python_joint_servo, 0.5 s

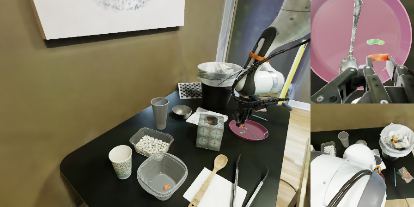R joints -21 25 -5 -146 15 171 -18, 383 -210 50, 0 0 -100, 40 92 0, 28. Camera 214 600 562, 63 -62 -47, -72 -70 -4
arm.servo_j([-0.362, 0.442, -0.092, -2.545, 0.269, 2.988, -0.320])
arm.gripper.move(0.028)

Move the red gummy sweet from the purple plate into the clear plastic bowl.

arm.servo_j([-0.311, 0.329, -0.156, -2.605, 0.231, 2.933, -0.280])
arm.gripper.move(0.000)
